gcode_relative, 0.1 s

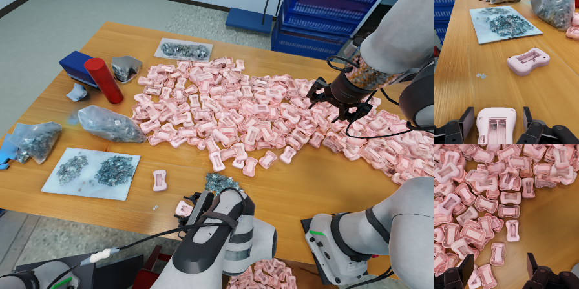R 331 -392 330, 17 -19 -97, -76 -65 0, 71. L 175 62 20, 44 69 -57, 84 -54 0, 67. Camera 64 4 710, 46 -15 -88, -16 -98 9

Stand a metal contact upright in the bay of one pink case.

T1 G91 G1 X0.0 Y0.0 Z0.0 A0.0 B0.0 C0.0 S71.6
T2 G91 G1 X0.2 Y0.3 Z-0.2 A0.0 B0.0 C0.0 S66.4
